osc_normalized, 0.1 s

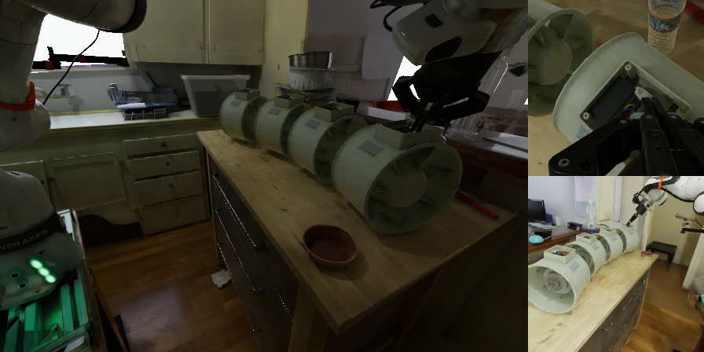R 630 -485 235, 58 26 -77, 21 -96 -17, 5. Camera 141 -597 321, 60 66 -45, 75 -66 3

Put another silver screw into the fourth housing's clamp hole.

[-0.007, 0.004, 0.000, 0.012, -0.004, 0.001, 0.99]
